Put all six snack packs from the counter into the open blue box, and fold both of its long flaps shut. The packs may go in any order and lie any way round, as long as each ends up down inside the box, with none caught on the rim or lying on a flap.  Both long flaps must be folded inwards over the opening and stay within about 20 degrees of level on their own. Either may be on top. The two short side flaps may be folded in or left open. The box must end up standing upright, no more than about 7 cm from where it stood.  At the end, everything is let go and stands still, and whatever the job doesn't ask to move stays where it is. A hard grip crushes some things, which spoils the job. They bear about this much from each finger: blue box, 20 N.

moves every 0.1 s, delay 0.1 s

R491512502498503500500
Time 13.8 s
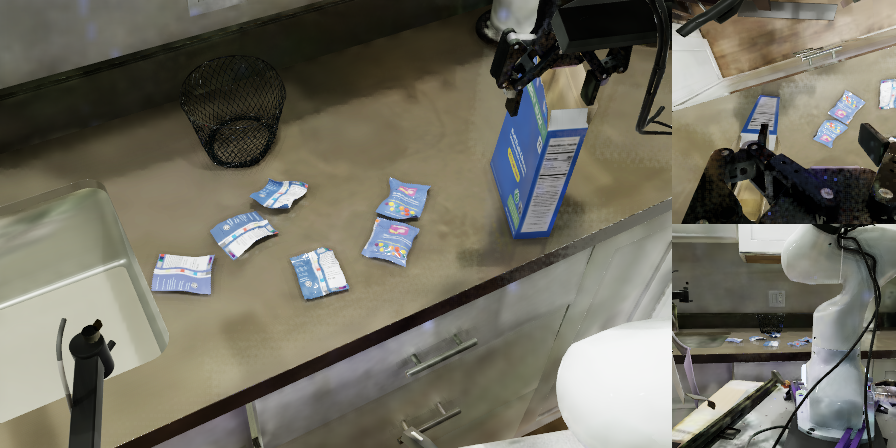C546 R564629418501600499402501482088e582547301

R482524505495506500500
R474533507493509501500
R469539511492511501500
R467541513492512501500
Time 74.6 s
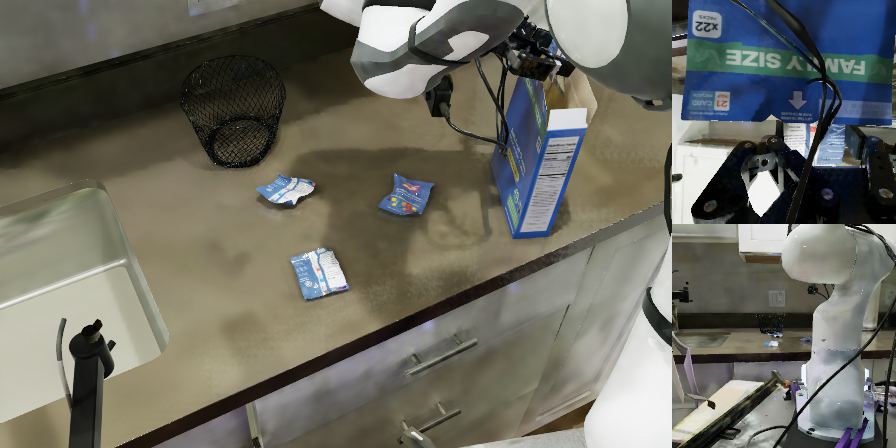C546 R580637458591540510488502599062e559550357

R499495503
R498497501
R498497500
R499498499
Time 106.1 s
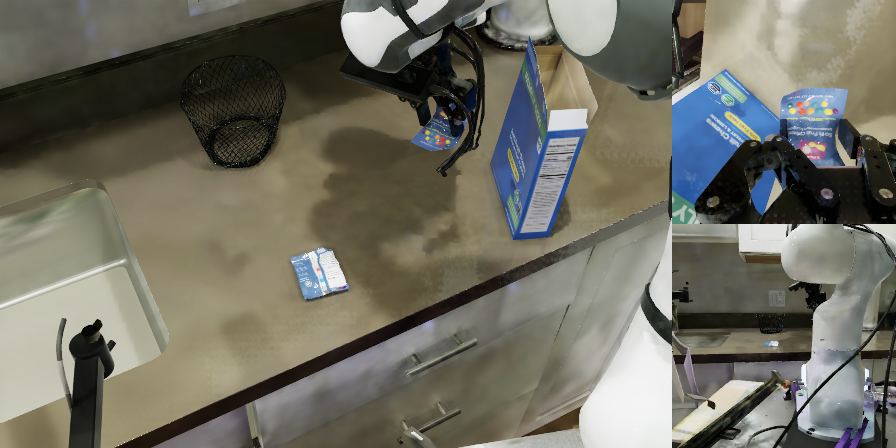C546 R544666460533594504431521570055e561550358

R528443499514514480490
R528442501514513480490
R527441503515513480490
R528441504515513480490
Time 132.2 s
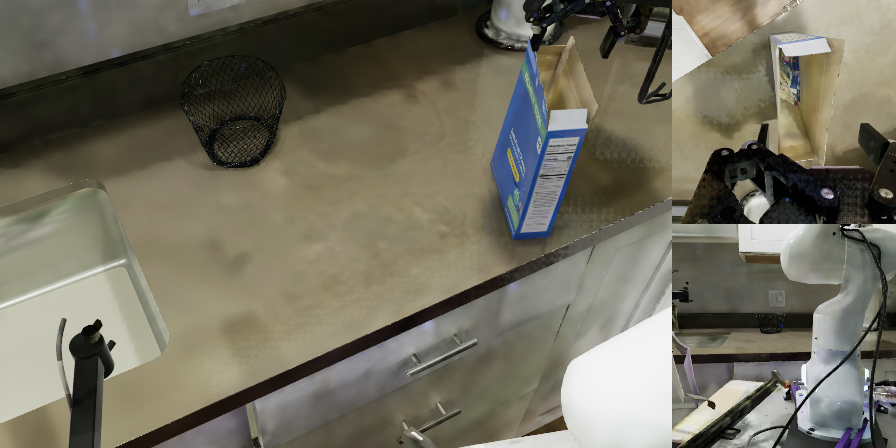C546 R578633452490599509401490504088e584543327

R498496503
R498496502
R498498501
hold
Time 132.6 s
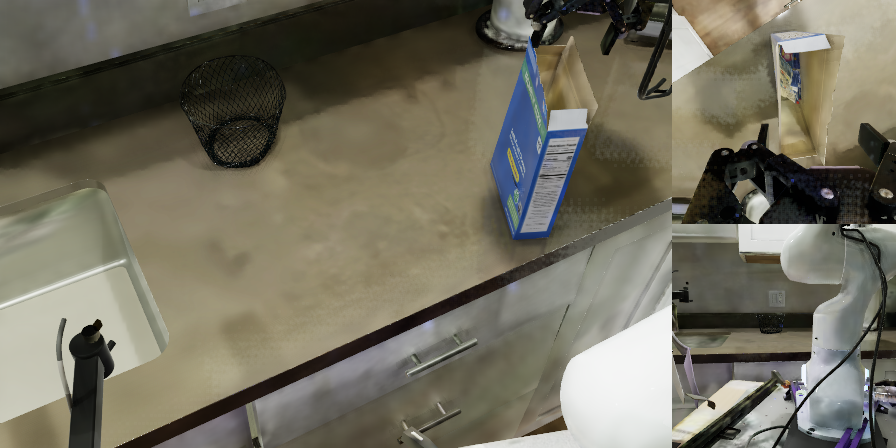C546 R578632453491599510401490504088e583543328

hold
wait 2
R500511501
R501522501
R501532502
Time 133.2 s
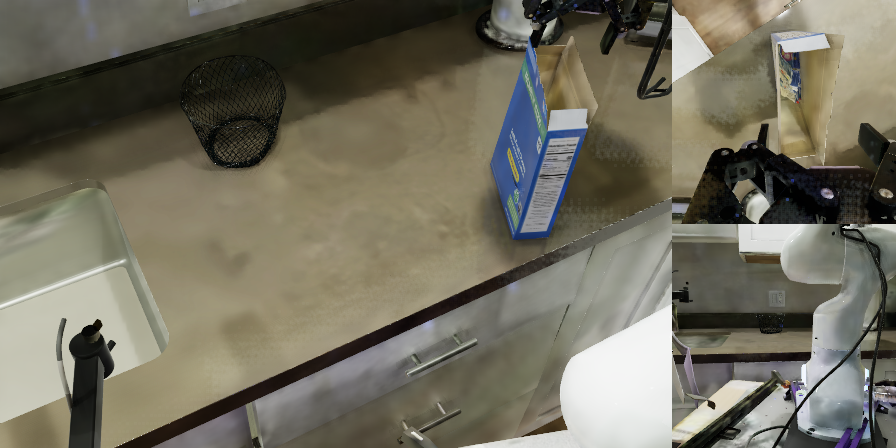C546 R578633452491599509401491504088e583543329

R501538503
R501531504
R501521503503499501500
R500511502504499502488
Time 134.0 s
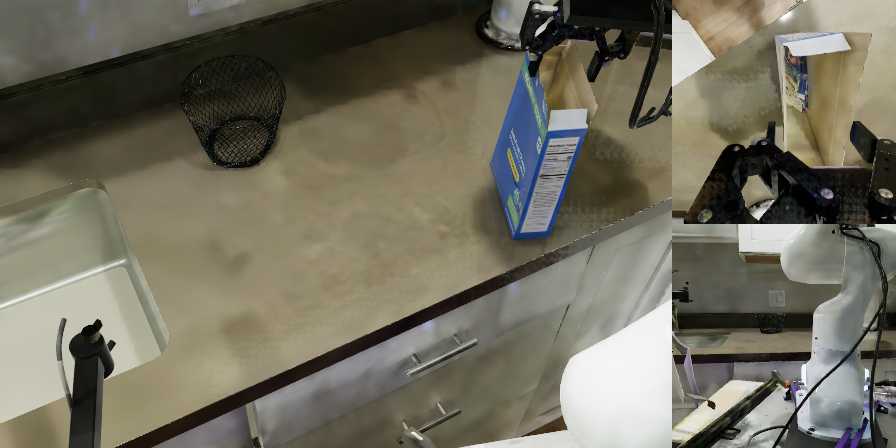C546 R579643453493599508400493505076e582543333

R499501499503499502500
R497500498502498502500
R496499497501498502500
R496498497
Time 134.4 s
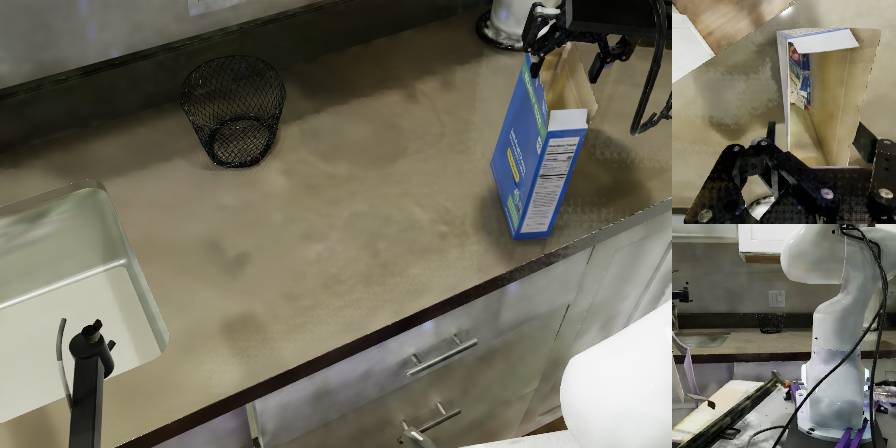C546 R579644454493599510400492505076e582543332

R497498499
R498499500500500501488
R499500500500500501488
R500501500500500500490
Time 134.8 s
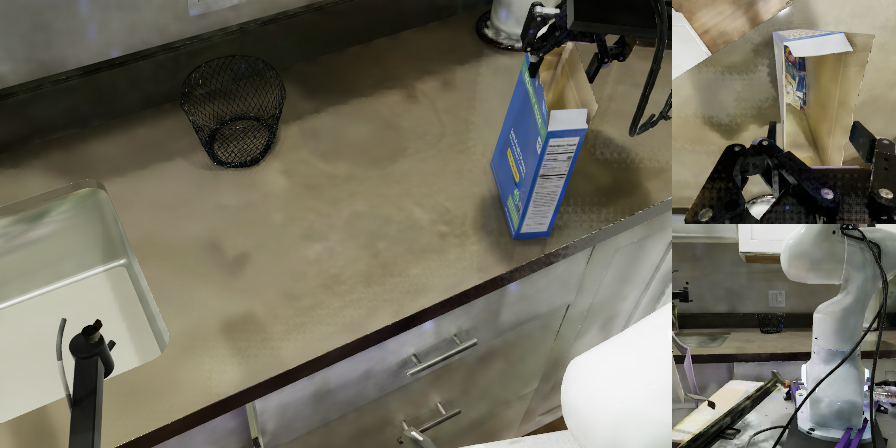C546 R578643453491599511401490504069e583543331

hold
hold
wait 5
R501500501500500500490
R501500501500500500490
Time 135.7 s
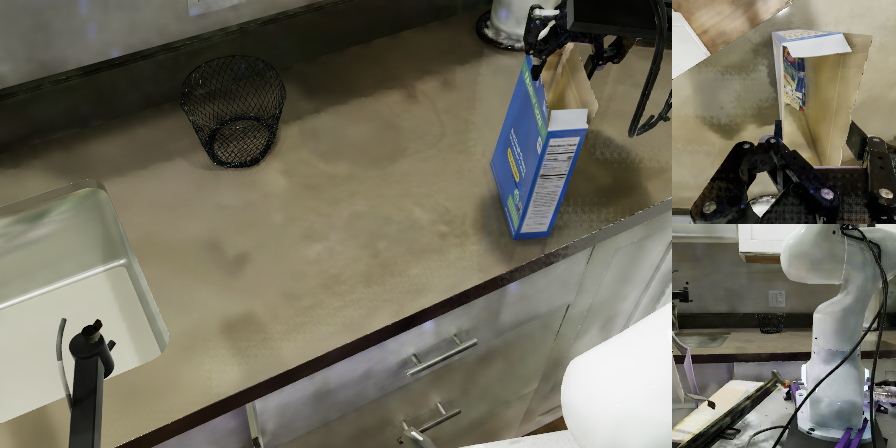C546 R578643453491599511401490503063e583543331

R501500501500500500491
hold
hold
hold
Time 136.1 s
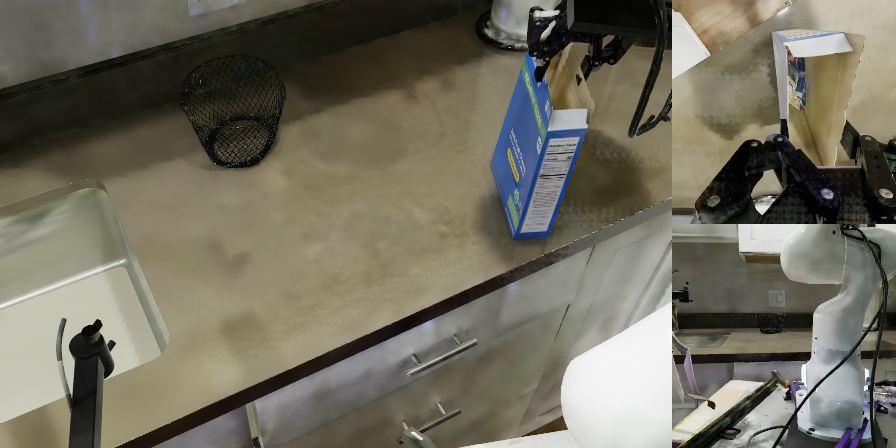C546 R578643453491599511401490504054e583543331

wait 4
R500500500500500500490
R500501500500500500490
R500503500500500500483
R500504500500500500491
R500506500500500500486
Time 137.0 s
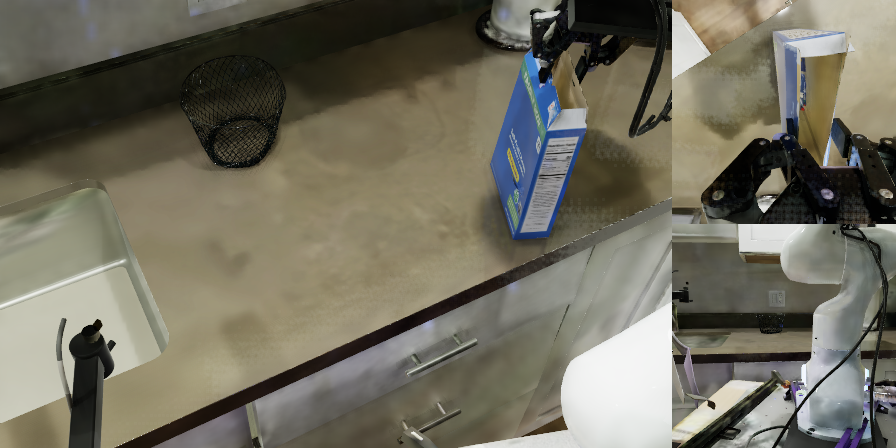C546 R578643453491599511401490503039e583543331

R499509500499500500493
R499510500499500500494
R499511500
R498510500
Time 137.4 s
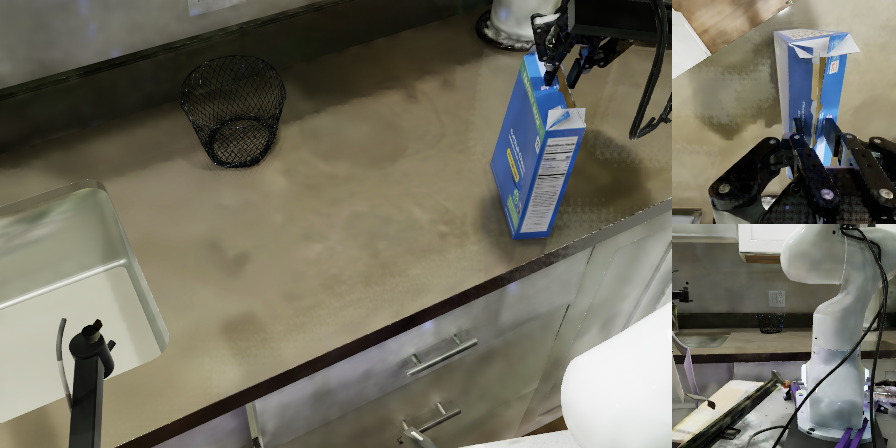C546 R579644453491599511401490503028e583543332

R498510500
R498509500
R498509499
R497509499
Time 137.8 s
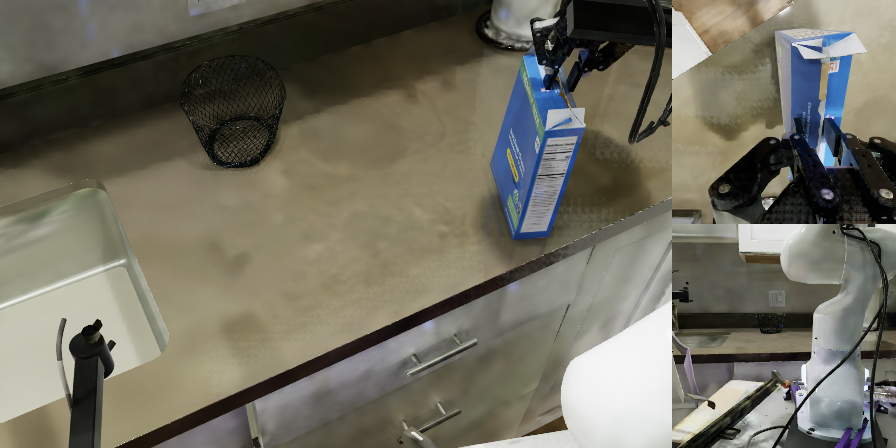C546 R579646454491599511400491503028e582543332

R497508499
R497508499
R497507499
R497507499
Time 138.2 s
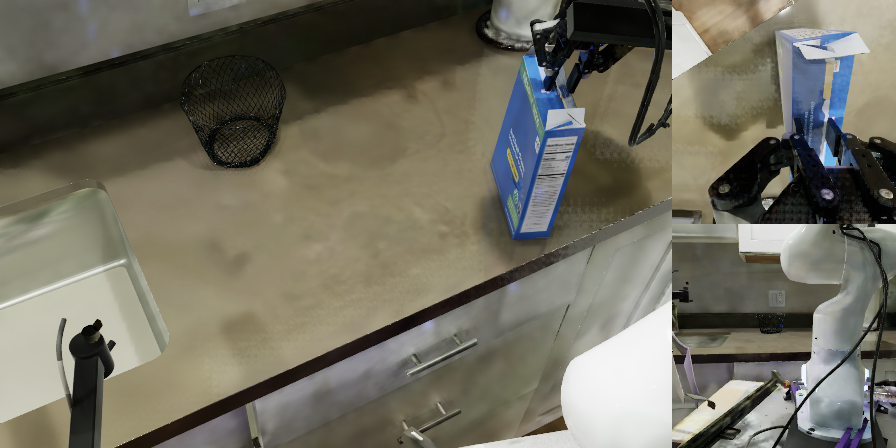C546 R579646454491599511400491503028e582543332

R496507499
R496500499
R497493499
R498484499499500500519
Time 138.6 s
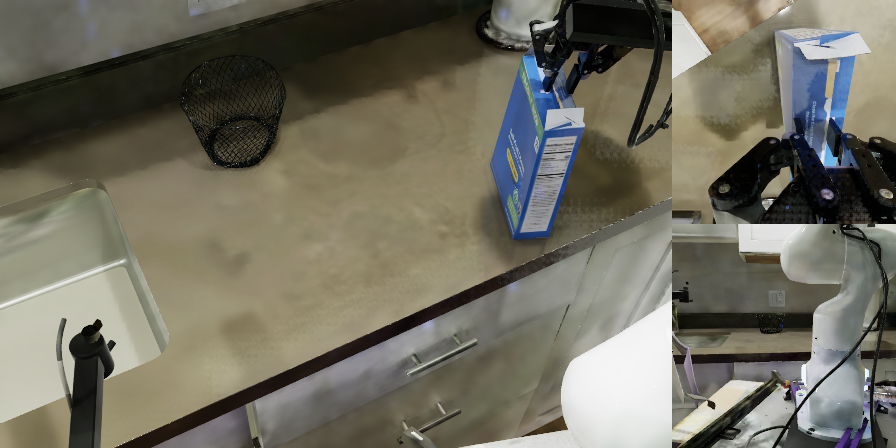C546 R579647454491599511401491503028e582543333

R498476498499500500520
R500467494499501500538
R503461490499501500528
R507457484499501500539
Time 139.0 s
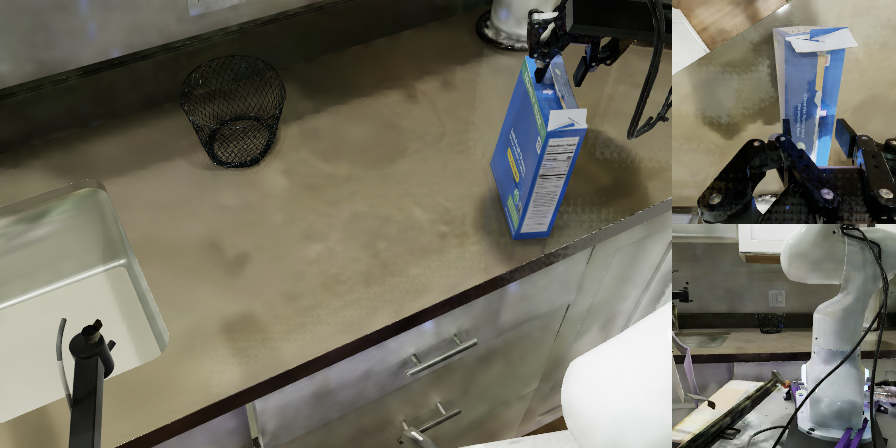C546 R578642454490599512401490503059e583543331

R510457480499501499529
R510466483499501499519
R509476486498502498509
R507486490498502498500
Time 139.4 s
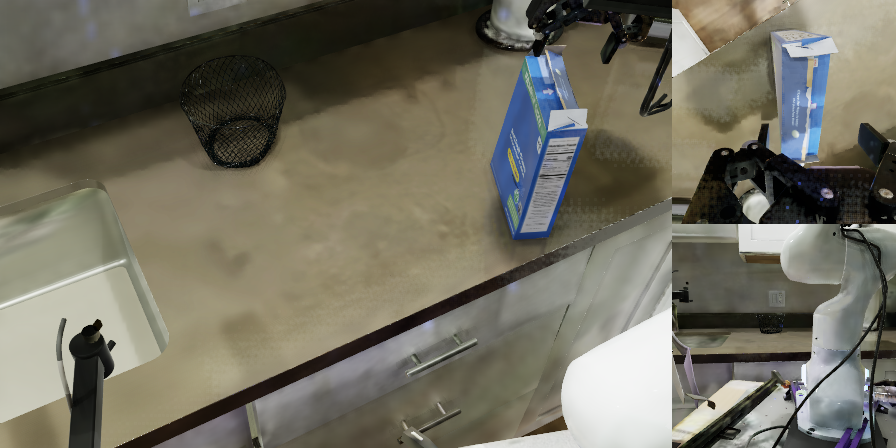C546 R579634451488599512401488502088e585543326

R506491492498502497500
R506493494498502497500
R506493494498502497500
R505493495498502498500
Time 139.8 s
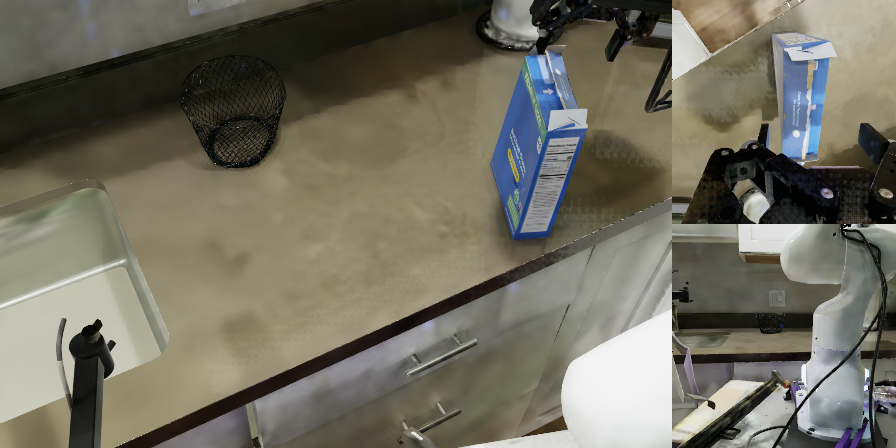C546 R580633450489599512401489502088e585543324

R503493497
R501495498
R500497499
R500500500
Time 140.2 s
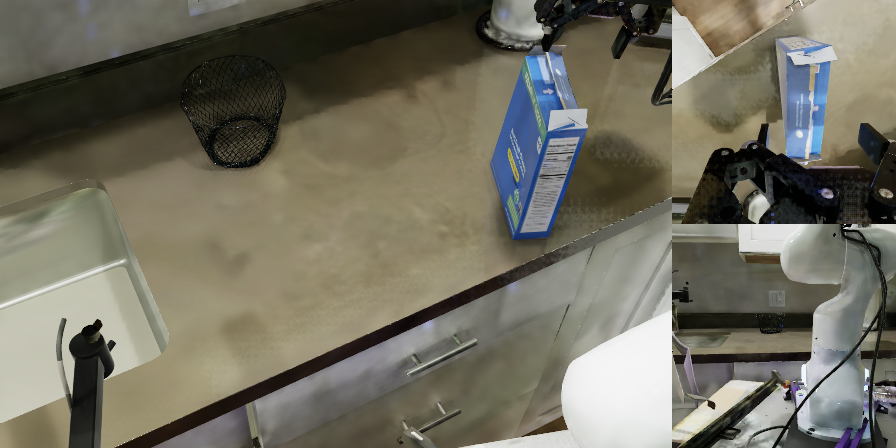C546 R581631449490599511401490504088e585543324

hold
hold
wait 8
R497507504500500500477
R494513507500500500477
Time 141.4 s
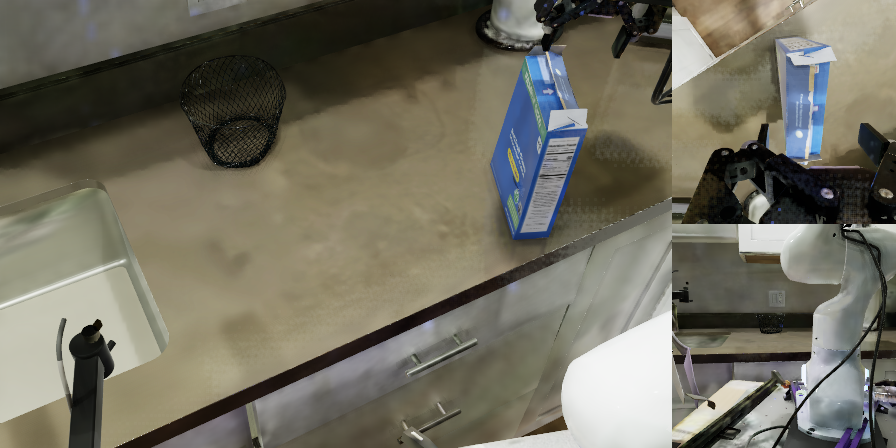C546 R581631449491599510401490504086e585543324

R491518511500500500460
R489521514501500500468
R488522515502500501464
R487521514502501501475
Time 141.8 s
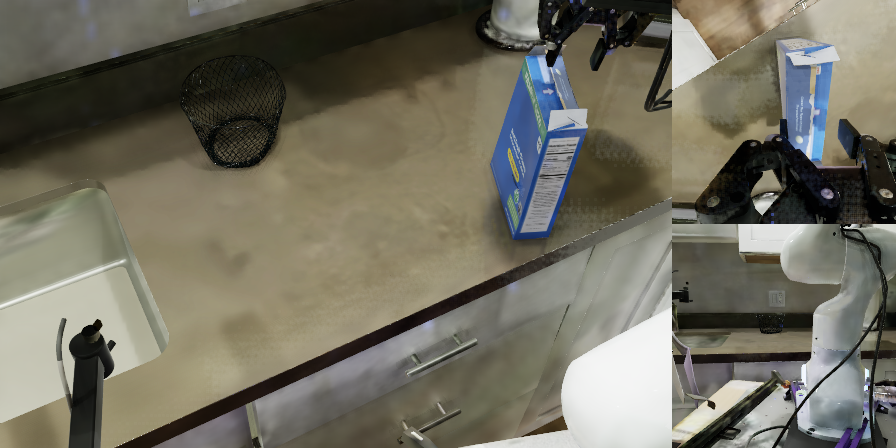C546 R580636450492599509400492503050e584543327

R489519511502501502483
R491517508502501502494
R492516506503501503500
R493515505503501503500
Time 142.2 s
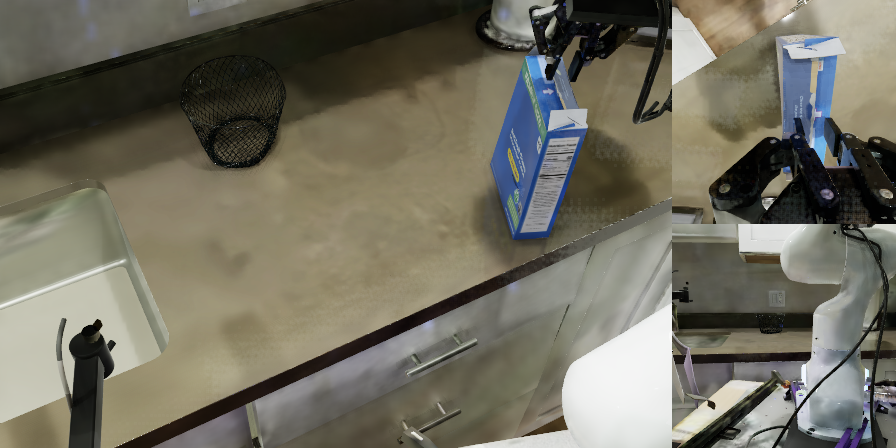C546 R578641452493599508400493503028e583543331

R494513504503501503500
R494511503503501503500
R494509504503501503500
R494508504503501503500
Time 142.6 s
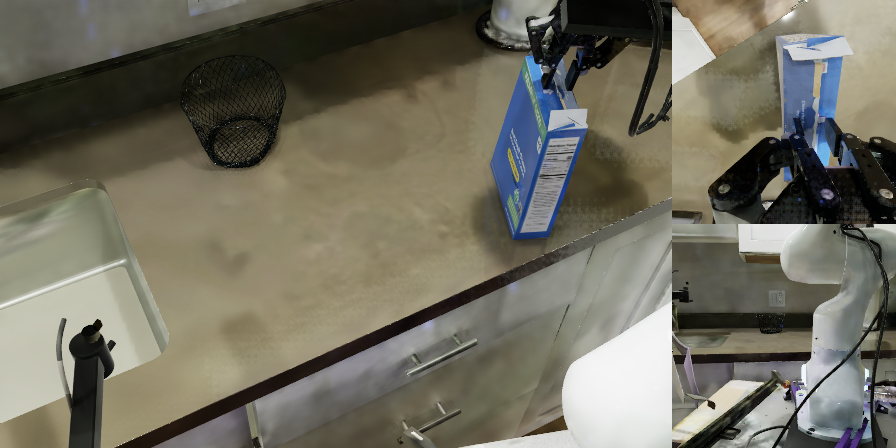C546 R578645453494599508400493503029e582543333

R494507504502501503500
R494506503502500503500
R494506503502500503500
R495506504503500503500
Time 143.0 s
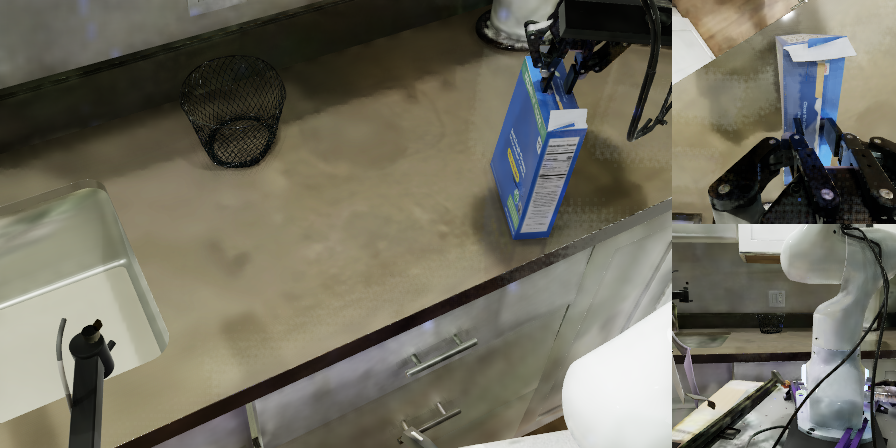C546 R578646453494599508400493503029e582543333

R495506504503500503500
R495506503503500503500
R495506503503500503500
R495506503502500503500
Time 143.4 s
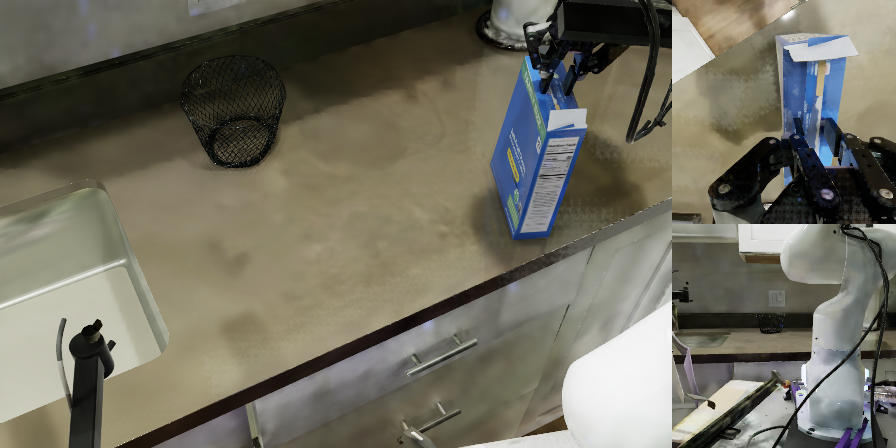C546 R578647453494599509400493503029e582543333

R495506502502500503500
R495506502502500503500
R495499502502500503500
R495492502502500503500
R497483502502500503519
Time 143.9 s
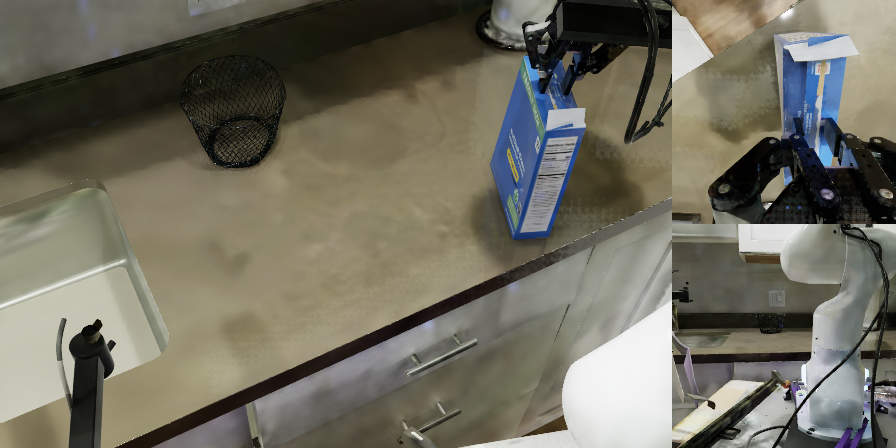C546 R577647453493599509400493504029e582543333

R498475501502500503519
R501467497502500503538
R504462491501500502528
R509459486500500502538
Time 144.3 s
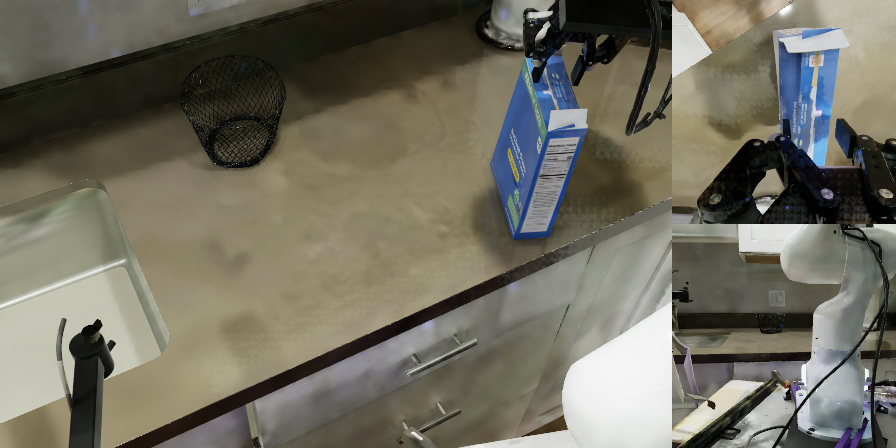C546 R577643454492599510400492504055e583543332

R513459482500500501528
R512469485500500501519
R509479489500500500509
R506488492
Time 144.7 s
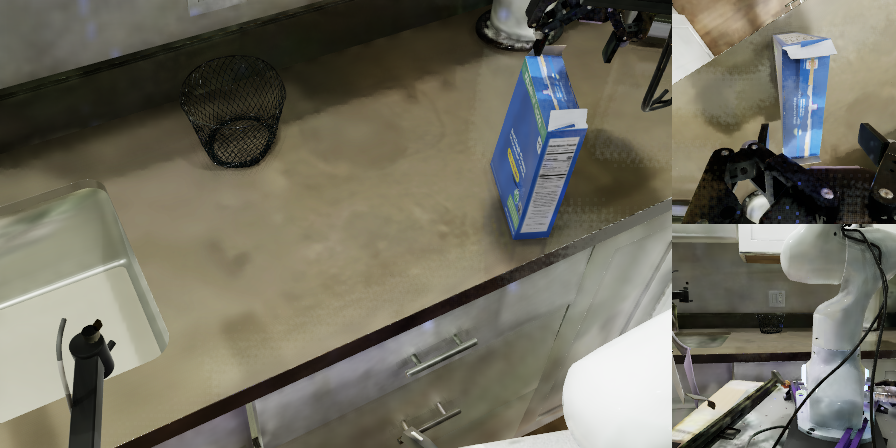C546 R579633451490599511401490504088e585543326

R504494495
R504496495
R504496496
R503495496
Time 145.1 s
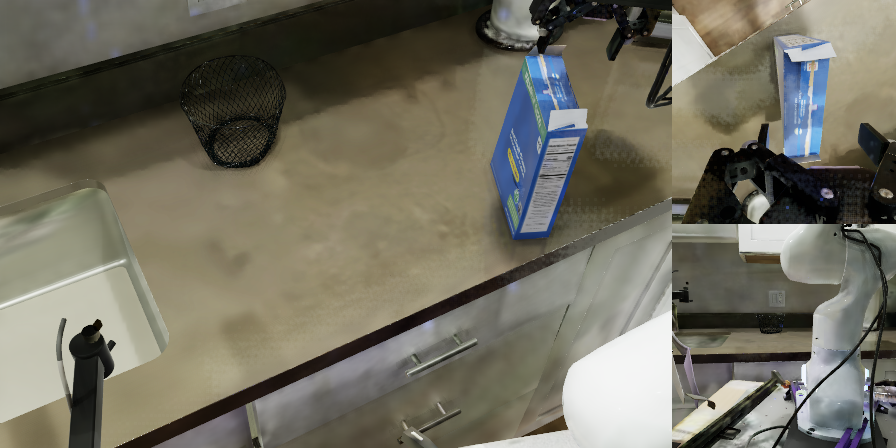C546 R580633450491599511401490504088e585543325

R502495497
R501495498
R500497500
hold
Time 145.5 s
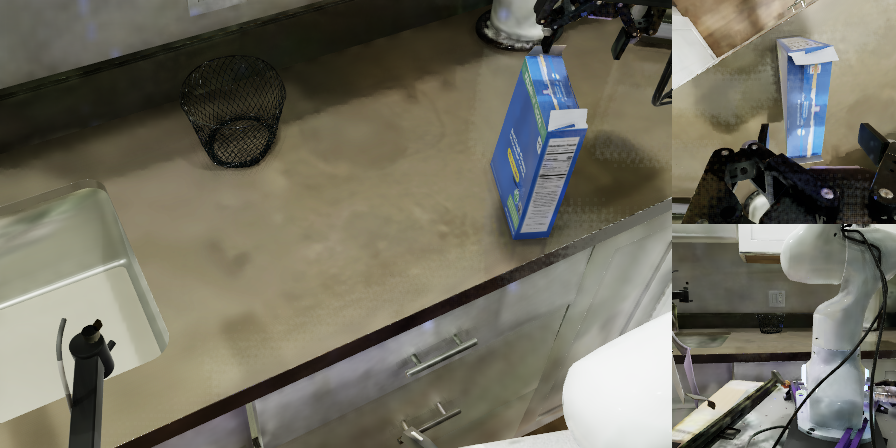C546 R581631449491599511401491504088e586543324

hold
R498501501
hold
hold
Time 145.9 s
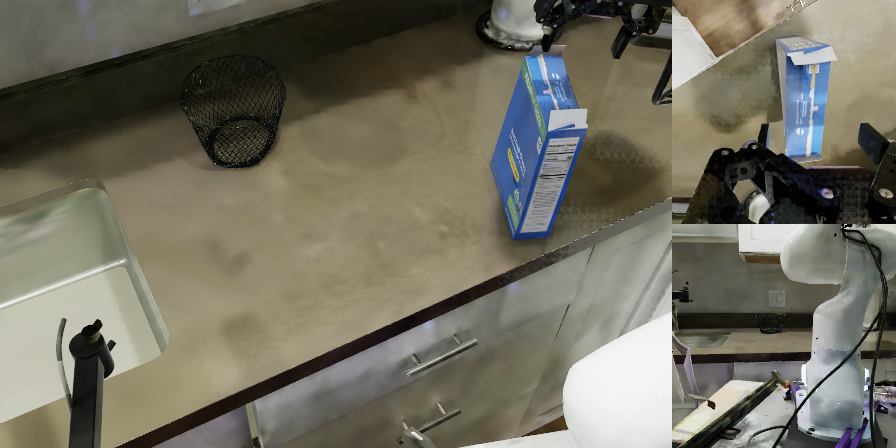C546 R580631449491599511401490504088e586543323

hold
hold
hold
hold
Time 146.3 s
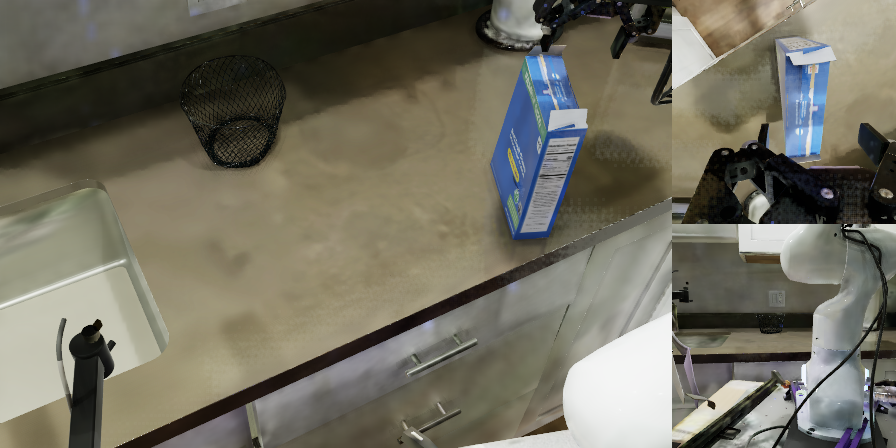C546 R580631449491599511401490504088e586543324

hold
hold
hold
hold
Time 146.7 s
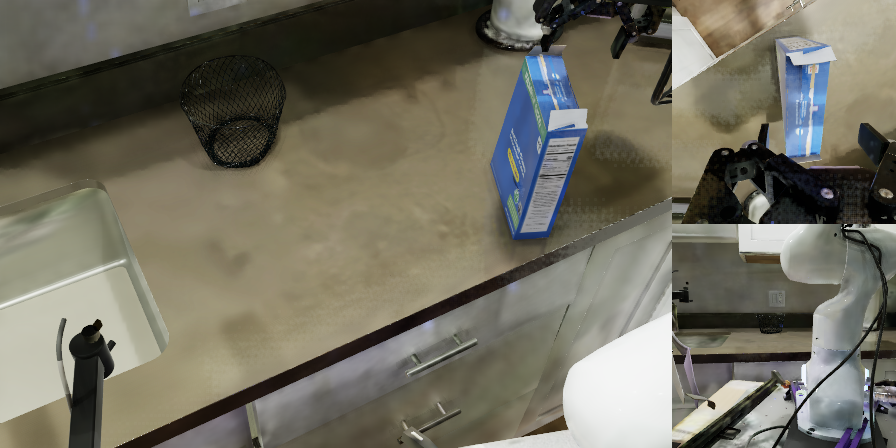C546 R580631449491599511401490504088e586543324

hold
hold
hold
hold
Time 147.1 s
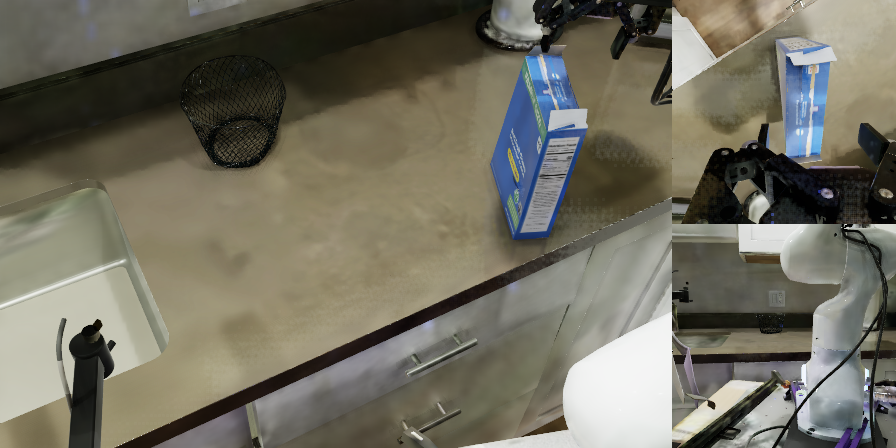C546 R580631449491599510401491504088e586543324

done
